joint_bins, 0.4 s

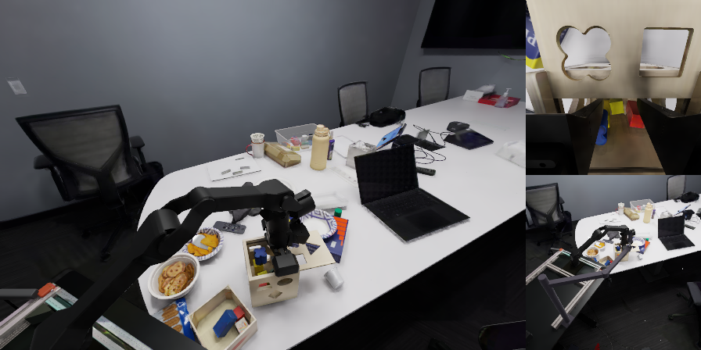R joints -34 147 127 -70 0 21, 409 -272 112, 0 0 -100, -81 -59 0, 43. Camera 32 -416 667, 76 37 -54, 41 -91 -4

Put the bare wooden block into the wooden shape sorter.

120 72 74 129 127 111 0
